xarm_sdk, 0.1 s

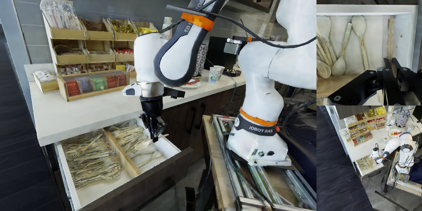R 348 74 0, -16 8 -98, -71 68 17, 8. Camera 301 515 361, 9 -89 -46, -98 -15 9
arm.set_servo_cartesian([347.5, 73.6, -0.3, 170.2, -3.1, -133.1])
arm.set_gripper_position(80)

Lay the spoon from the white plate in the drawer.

arm.set_servo_cartesian([350.4, 71.9, -3.6, 170.3, -3.2, -133.2])
arm.set_gripper_position(5)
